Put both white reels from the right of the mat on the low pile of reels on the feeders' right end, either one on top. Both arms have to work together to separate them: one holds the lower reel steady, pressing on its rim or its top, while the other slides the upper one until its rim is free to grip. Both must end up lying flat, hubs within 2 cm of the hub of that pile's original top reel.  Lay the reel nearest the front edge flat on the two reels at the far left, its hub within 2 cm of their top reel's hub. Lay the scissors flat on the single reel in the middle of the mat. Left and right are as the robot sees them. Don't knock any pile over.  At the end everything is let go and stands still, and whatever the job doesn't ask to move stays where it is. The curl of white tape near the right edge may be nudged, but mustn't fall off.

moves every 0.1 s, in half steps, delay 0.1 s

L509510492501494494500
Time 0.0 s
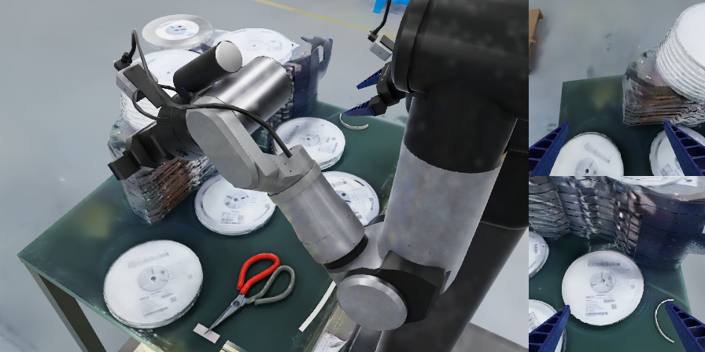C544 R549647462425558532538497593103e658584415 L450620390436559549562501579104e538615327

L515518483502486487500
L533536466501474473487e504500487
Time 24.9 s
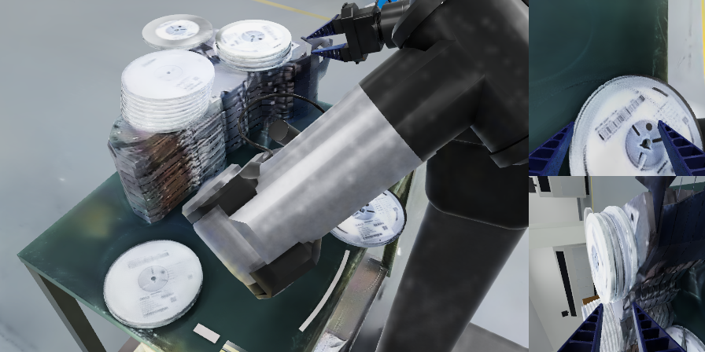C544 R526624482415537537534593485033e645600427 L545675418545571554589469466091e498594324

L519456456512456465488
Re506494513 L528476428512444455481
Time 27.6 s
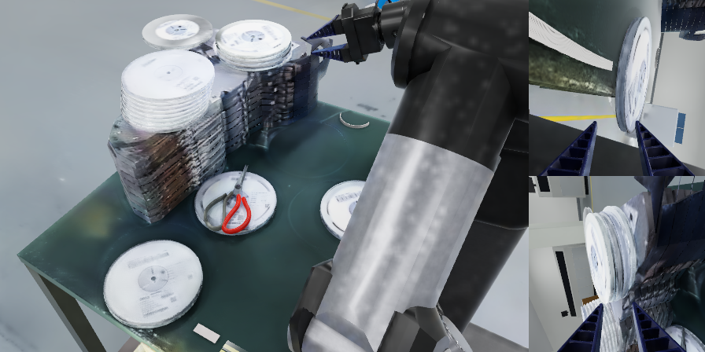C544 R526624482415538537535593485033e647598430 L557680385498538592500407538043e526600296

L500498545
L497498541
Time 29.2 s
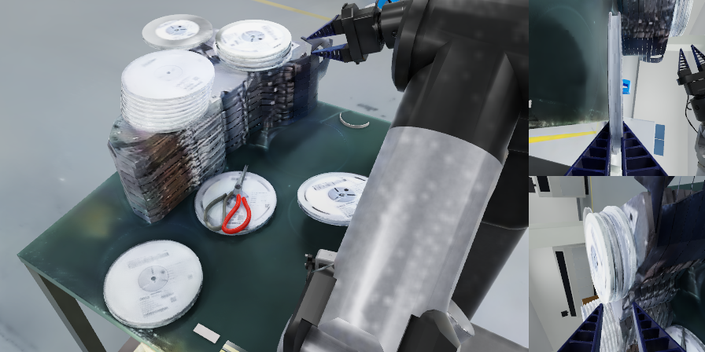C544 R526624482415538537535593485033e647598430 L543658387485525596497403525011e523592287

L393482448500470500490
L390486450500470500490
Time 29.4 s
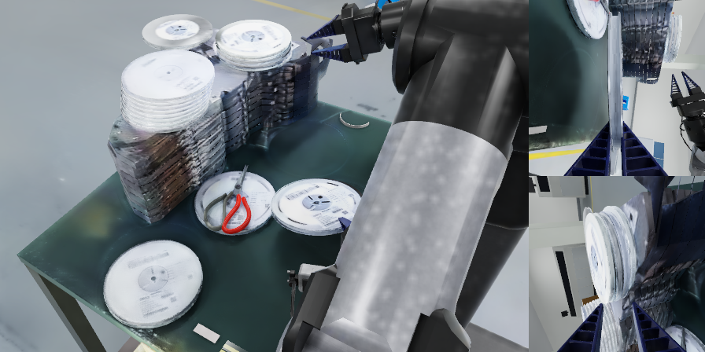C544 R526624482415538537535593485033e647598430 L531656381474525593494403524011e522588284

L386488451498470500490e502466475
L384494453498472500490e500470478
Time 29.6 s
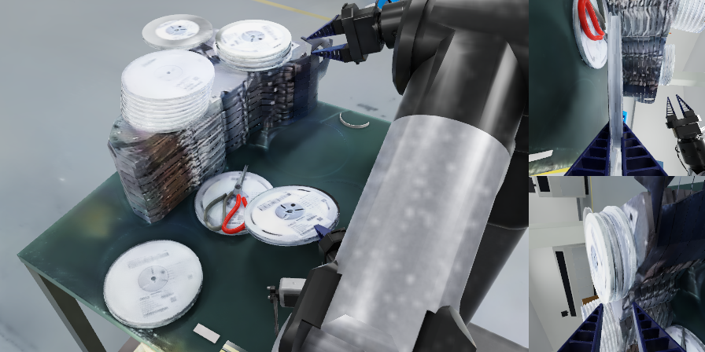C544 R526624482415538537535593485033e647598430 L520655376464525590491403524011e521584282

L385498455498472498490
L383502460498472500490
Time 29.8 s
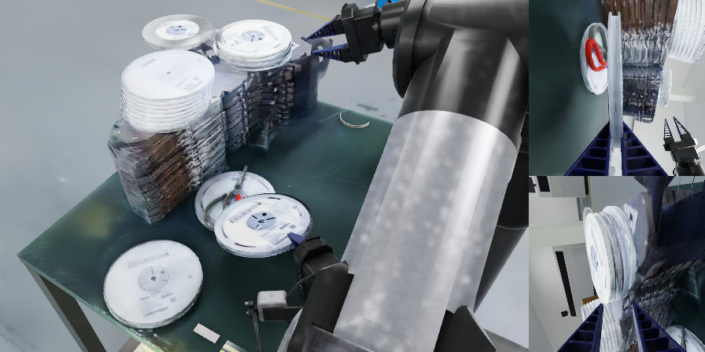C544 R526624482415538537535593485033e647598430 L508655371455527585487404523011e521581280

L382504462496474501490
L380506462496474501490
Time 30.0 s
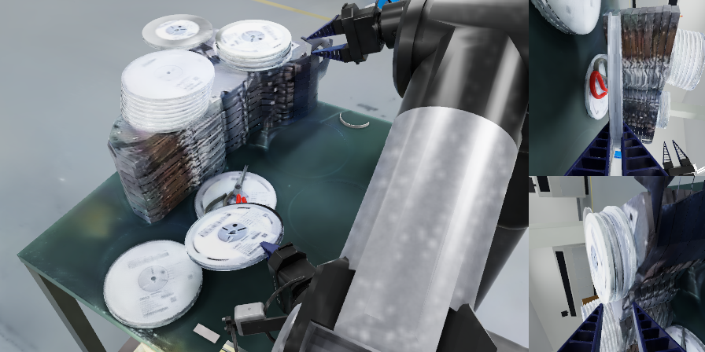C544 R526624482415538537535593485033e647598430 L496656366446528580484404523011e520580279

L380506464496474499490
L382510466496474499490
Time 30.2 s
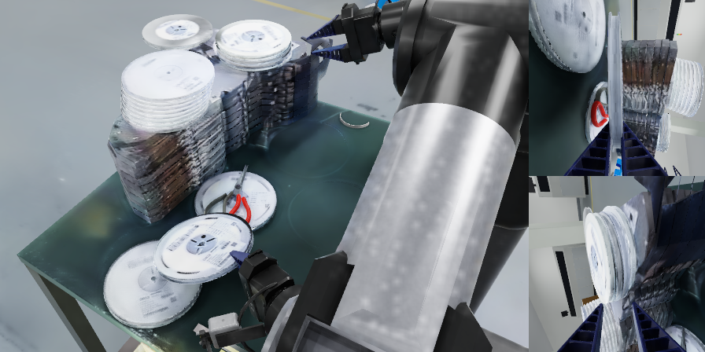C544 R526624482415538537535593485033e647598430 L484657362439530573481405523011e518579279

L381508468498476500490e495504505
L421516489498486500490e502516510
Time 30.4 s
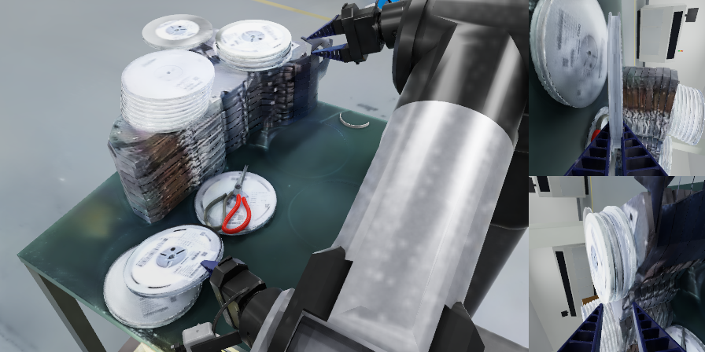C544 R526624482415538537535593485033e647598430 L472659358433531567478405522011e517578280

L460522505498494502490
L485514509
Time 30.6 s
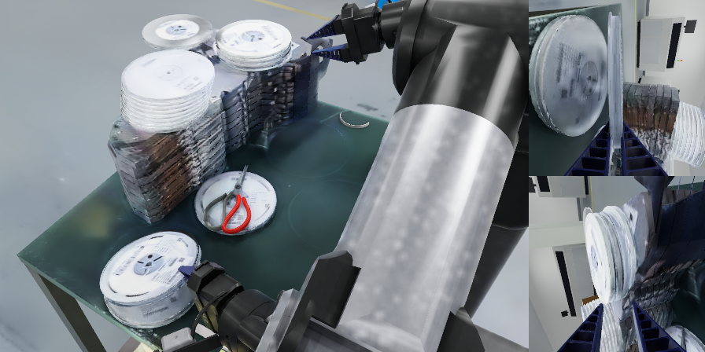C544 R526624482415538537535593485033e647598430 L465661357430532564477405522011e517580281

L490500504
L496496501
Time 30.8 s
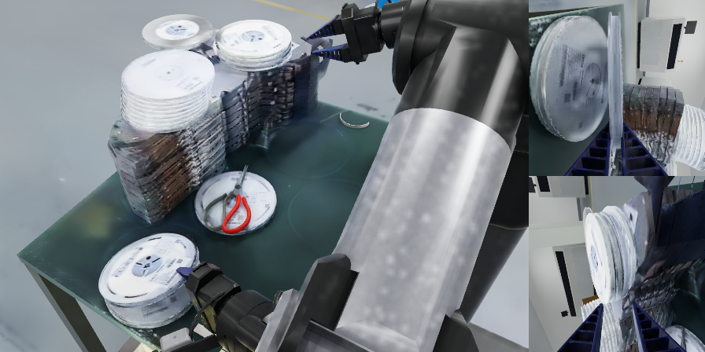C544 R526624482415538537535593485033e647598430 L464662358429532563477405522011e517582282

L496496503
L496496503
L496496501
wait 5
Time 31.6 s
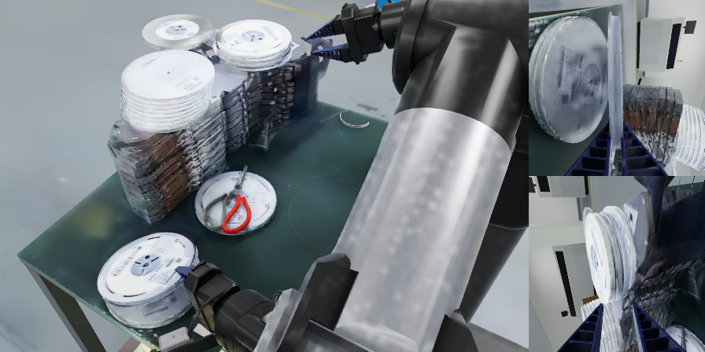C544 R526624482415538537535593485033e647598430 L464662358429531563478405522011e517582282

L503498506
L508498509
L505508505500500498514
